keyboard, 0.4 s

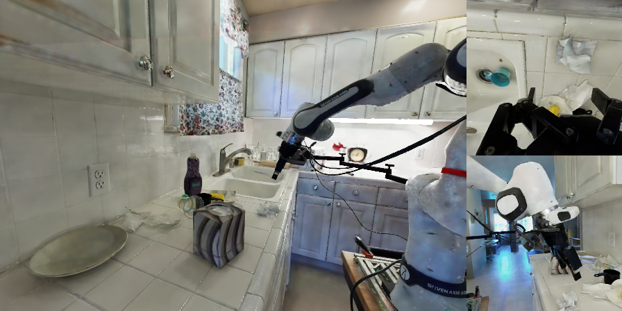R 198 226 844, -34 93 12, -32 1 -95, 84. Camera 383, 0 16 99, 100 -3 0

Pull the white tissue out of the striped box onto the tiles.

> w1
